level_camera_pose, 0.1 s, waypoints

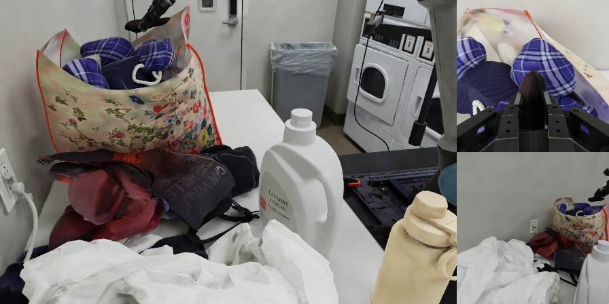R -201 147 891, -69 71 -12, -18 -1 98, 22. Camera 551, 0 50 87, 100 0 0
R450537473431571488482499598022

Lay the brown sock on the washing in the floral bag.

R450539473432572488482499598000
